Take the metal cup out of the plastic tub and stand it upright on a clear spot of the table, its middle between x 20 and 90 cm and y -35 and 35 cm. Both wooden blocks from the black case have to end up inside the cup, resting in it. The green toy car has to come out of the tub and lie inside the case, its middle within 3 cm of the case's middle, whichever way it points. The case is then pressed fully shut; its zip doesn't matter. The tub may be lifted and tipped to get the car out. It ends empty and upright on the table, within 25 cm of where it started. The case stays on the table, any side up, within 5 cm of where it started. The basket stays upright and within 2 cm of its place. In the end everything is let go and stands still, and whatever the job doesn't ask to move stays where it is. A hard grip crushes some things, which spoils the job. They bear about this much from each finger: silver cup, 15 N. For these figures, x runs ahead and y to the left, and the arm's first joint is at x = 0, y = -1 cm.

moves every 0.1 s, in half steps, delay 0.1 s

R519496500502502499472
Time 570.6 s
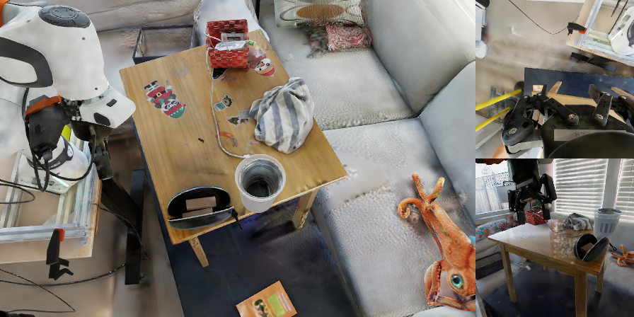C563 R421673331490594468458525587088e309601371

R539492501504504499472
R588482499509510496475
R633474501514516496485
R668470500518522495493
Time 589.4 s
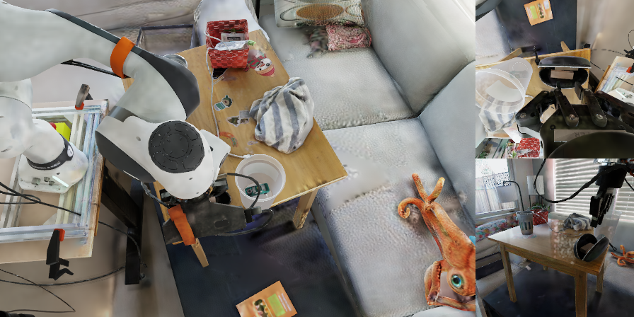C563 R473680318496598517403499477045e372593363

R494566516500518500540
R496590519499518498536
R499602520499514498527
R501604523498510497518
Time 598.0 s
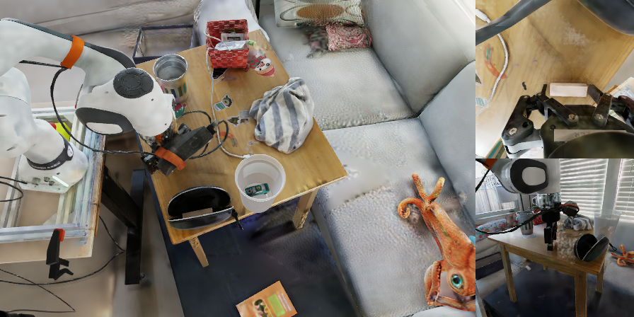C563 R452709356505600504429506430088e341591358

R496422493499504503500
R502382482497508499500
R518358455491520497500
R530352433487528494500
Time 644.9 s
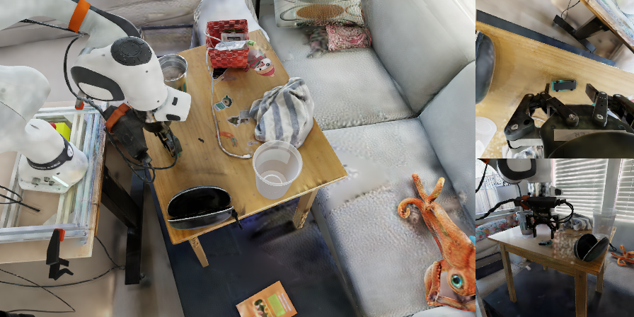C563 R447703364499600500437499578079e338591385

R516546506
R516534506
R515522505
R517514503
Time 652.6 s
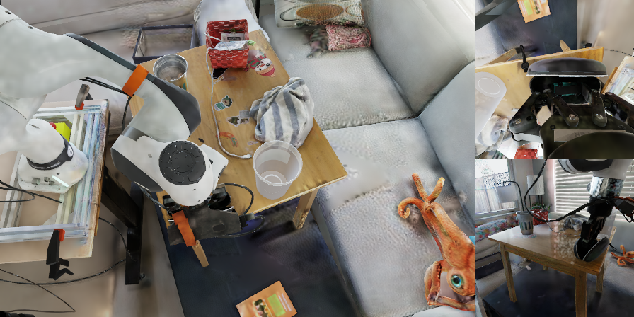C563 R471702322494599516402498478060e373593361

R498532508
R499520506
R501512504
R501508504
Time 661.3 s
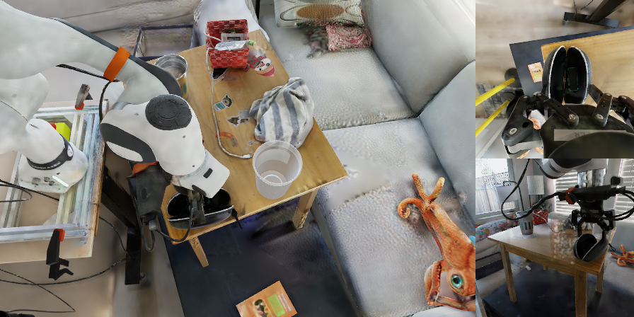C563 R472695320503600492477508597087e364591367

R501468497508500504460
R498476494511502505460
R498486494513500506460
R498492494513500506460
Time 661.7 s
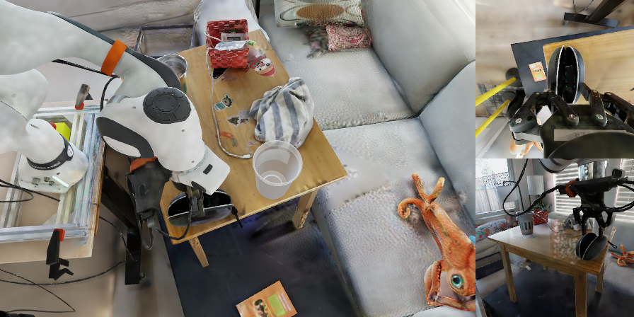C563 R472690320503600493478508597050e363590367

R498500497512498504464
R498504497511498505473
R497508499511496505482
R496512498509496506491
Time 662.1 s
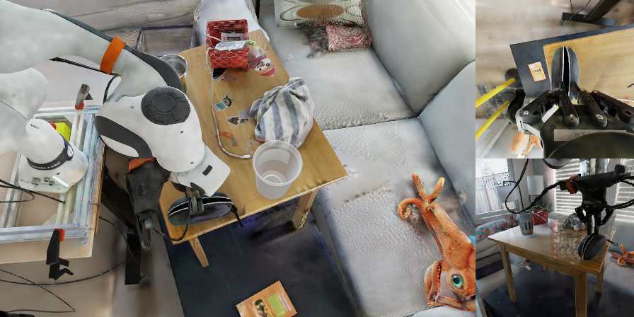C563 R472688320502600494479506598018e363590367

R498512497508496504500
R498512497508496504500
R499504498508496504500
R497498499508496504500
R496478508509496503500
R494456513511496505500
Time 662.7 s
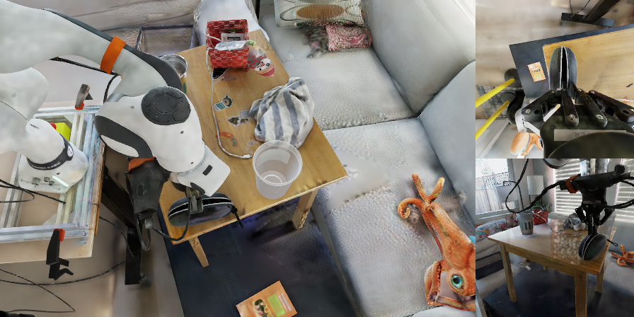C563 R472688320502600495479506598013e363590367

R495446515512496504500
R499436517511496502500
R502444513510496501500
R502456511509496499500
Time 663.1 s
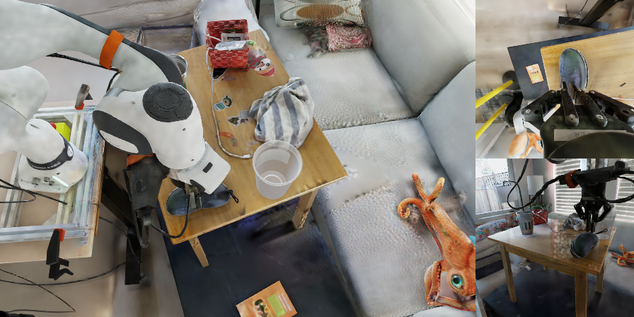C563 R471684321499600497479503598013e363590367

R503468508509496499500
R502474506509496499500
R502476506507494500500
R503476505506494498500
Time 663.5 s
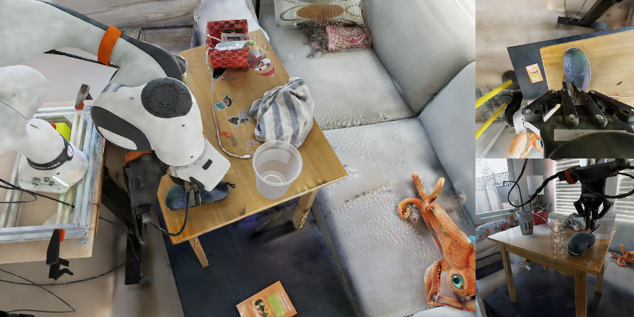C563 R471683322499600498479502598013e362590367

R504478502506496498500
R500484500
R499492498
hold
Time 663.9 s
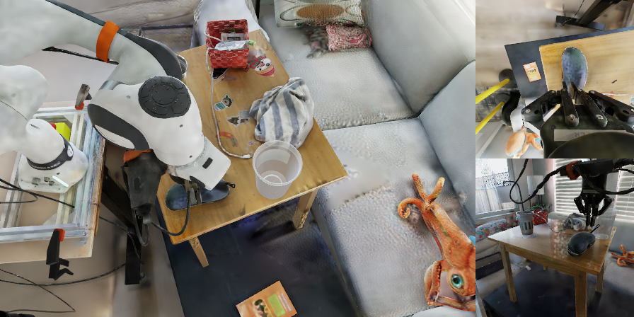C563 R471680322500600500478500597013e362590367

hold
hold
hold
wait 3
R498508508500498500540
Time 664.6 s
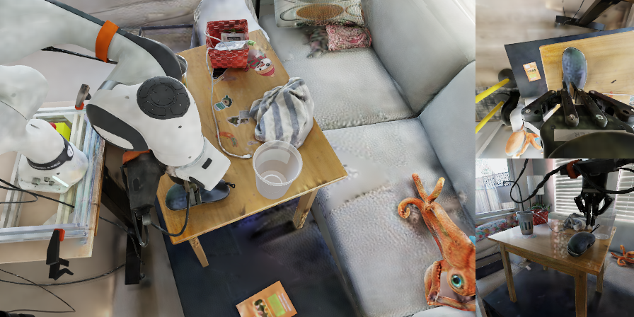C563 R471680322500600501477499597013e362590367

R495514515500496500540
R489528531500490500539
R485540543499486498531
R485548546499484498522
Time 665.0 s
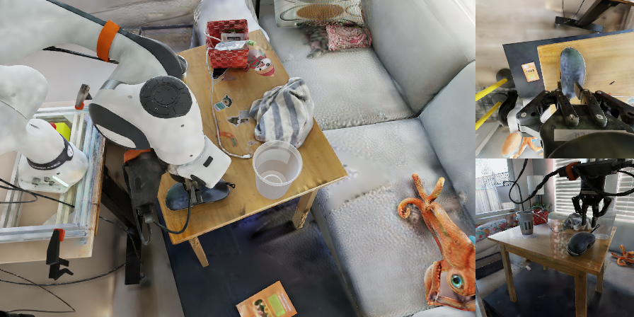C563 R470683326498600501474498597042e362590367

R485550543498484497514
R488546529497490495505
R491542515497494495500
R494540506497496495500
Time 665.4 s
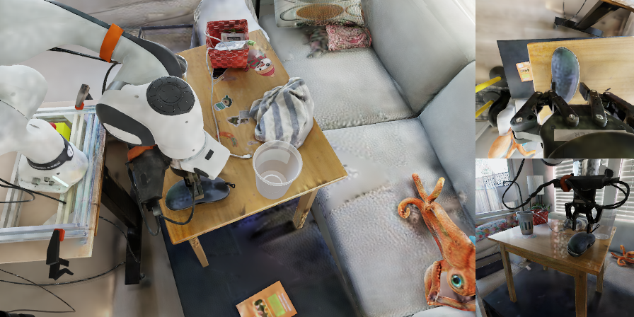C563 R468690331497600501468498595055e361590368

R498538501497498495500
R502530499497498495500
R503524498497498495500
R505516497497498495500
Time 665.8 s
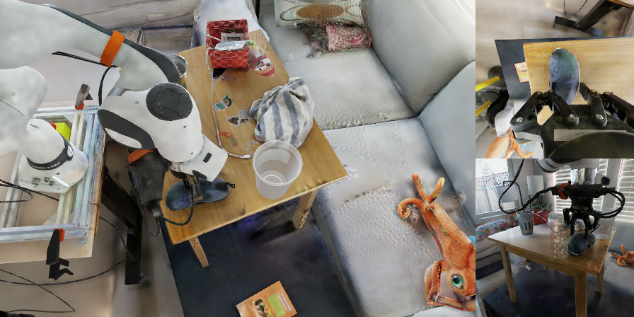C563 R467694332498600501468498595056e361590368

R505512497
R505512497
R503512498
R503512498
R503512498
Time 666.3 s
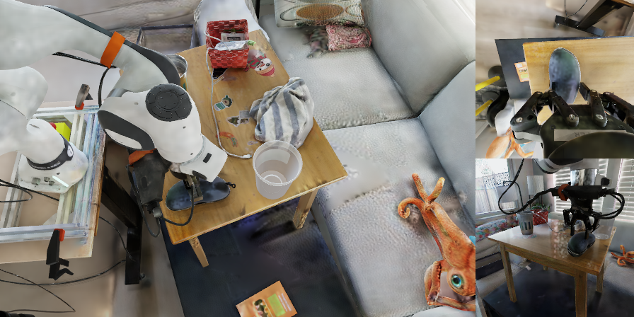C563 R468694331499600501468499595056e361590368

R502510499
R497510499
R497508499
R496508501
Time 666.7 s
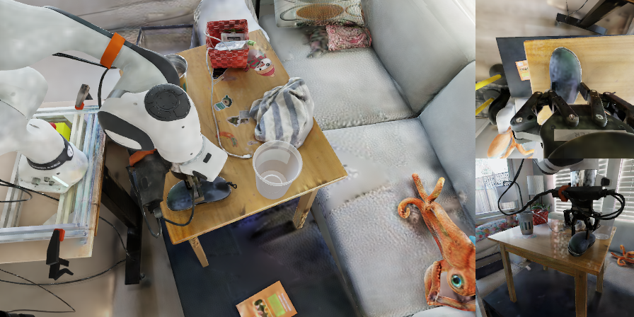C563 R469695331500600500467500595056e361590368

R496508501
R496508501
R496508501
R496508501
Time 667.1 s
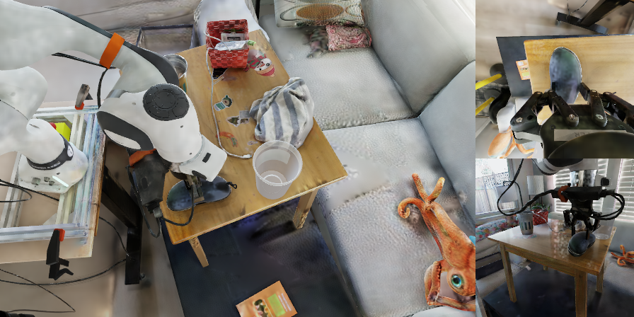C563 R469695331501600500467500594056e361590368

R496508501
R496508501
R496508498
R498508494
R501508483
R504508473
R507508467
R508508461
R508504461
R510500465
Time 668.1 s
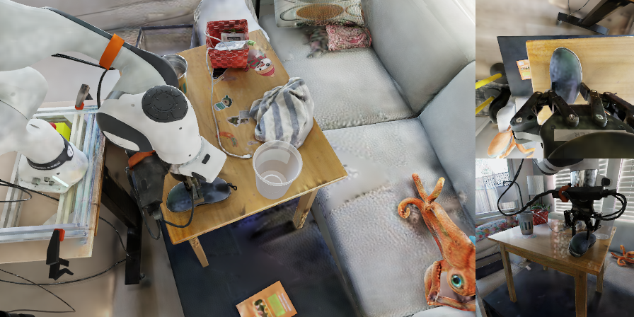C563 R469695329501600500466500594056e361590368

R510484472
R511466476
R510436479
R510408479
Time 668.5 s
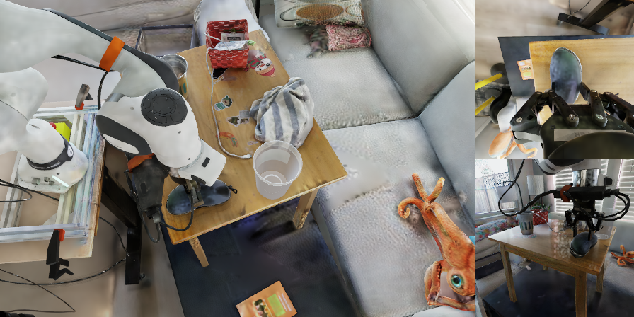C563 R469694328501600500467500594056e361590368

R508404480
R505410482
R501434483
R497456485
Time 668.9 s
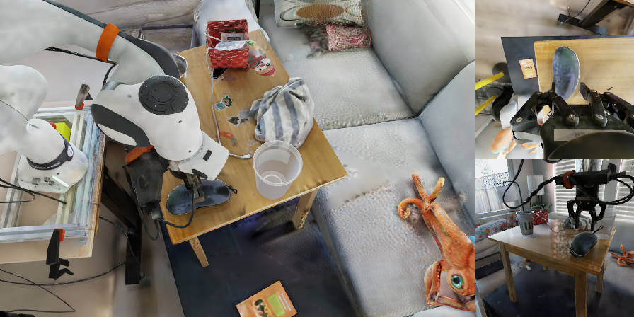C563 R470684328501600500467500594056e360590368

R497468485
R498474487
R498474487
R498474487
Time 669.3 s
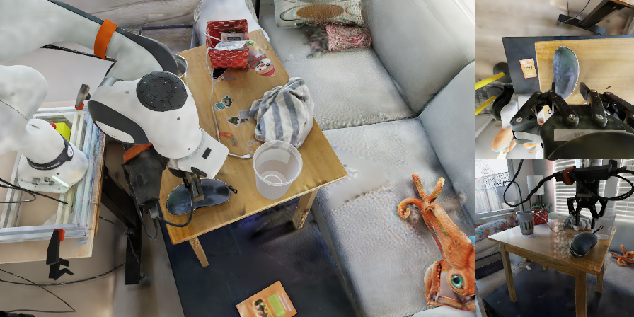C563 R470683327501600500467500594056e360590368

R501476487
R502484492
R502492496
hold
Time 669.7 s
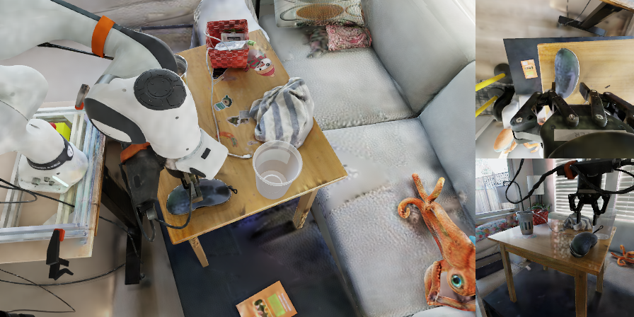C563 R470680325500600500467500594056e359590368

R501504502
R502506503
R503504501
R503504501
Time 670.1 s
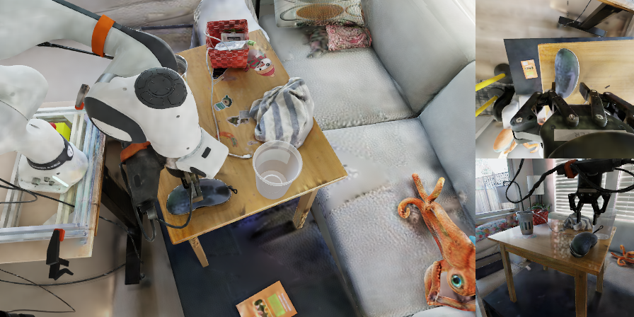C563 R470680326500600500467500594056e360590368

hold
hold
hold
hold
R502488499500500500533
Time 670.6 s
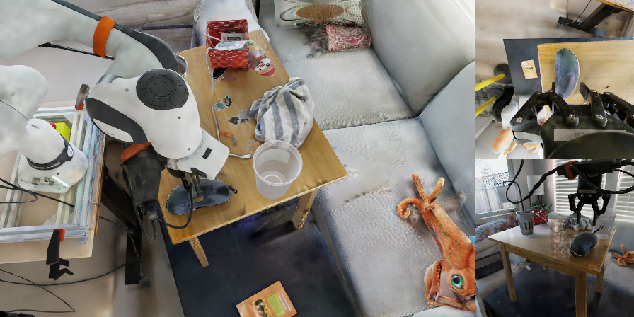C563 R470680326499600500467500594056e360590368

R501480502500500500533
R501450504500500500530
R499422510500500500522
R498416511500502500513
